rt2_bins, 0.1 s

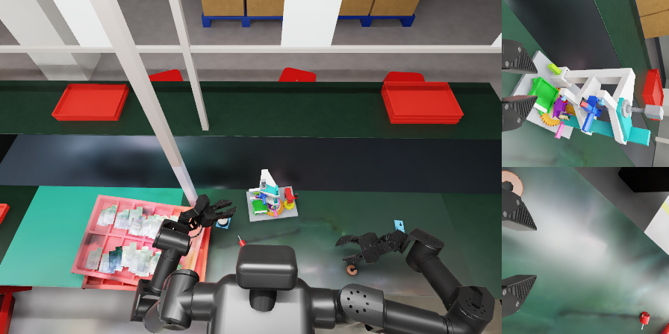R 255 -346 96, 3 55 -84, 84 45 32, 58. L 422 138 172, 54 -65 -54, -77 -64 0, 28. Camera -89 12 1319, 53 3 -85, 3 -100 -2

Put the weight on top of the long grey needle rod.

0 125 120 124 129 136 125 115 128 128 128 128 128 128 187
